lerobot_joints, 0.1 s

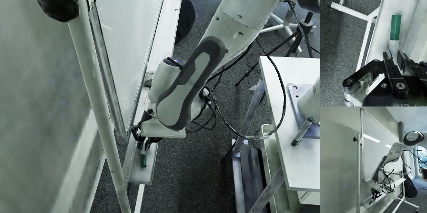R joints 13 43 7 -115 52 174 42, 617 178 27, 27 24 -93, 93 20 32, 18. Camera 513 692 846, 6 -65 -76, -100 -9 0
{"j1.pos": 12.8, "j2.pos": 42.7, "j3.pos": 6.9, "j4.pos": -114.6, "j5.pos": 52.0, "j6.pos": 174.1, "j7.pos": 42.3, "grip.pos": 20}

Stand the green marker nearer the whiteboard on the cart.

{"j1.pos": 15.9, "j2.pos": 38.4, "j3.pos": 3.6, "j4.pos": -117.8, "j5.pos": 50.5, "j6.pos": 171.0, "j7.pos": 46.2, "grip.pos": 0}
